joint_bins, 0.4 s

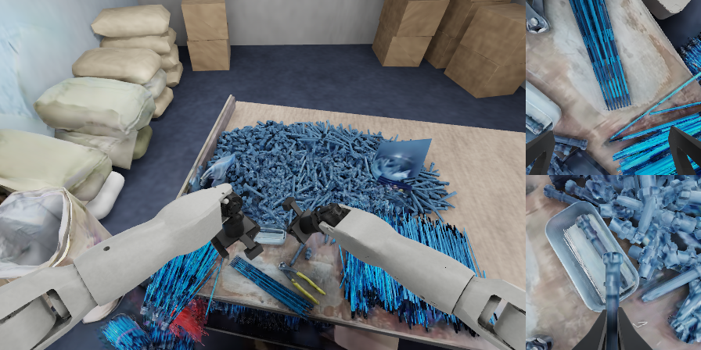R joints -34 -31 63 75 -38 -37 18, 608 -29 76, 28 51 -81, 78 -61 -11, 8. L joints 40 40 -65 -90 -30 -6 80, 515 136 141, -11 -8 -99, -64 77 0, 89. Torso joints -148. Base. Camera 156 63 873, 66 0 -75, 0 -100 0

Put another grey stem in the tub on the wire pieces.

97 137 160 102 151 152 191 0 128 128 128 128 128 128 128 251 128 128 128 128
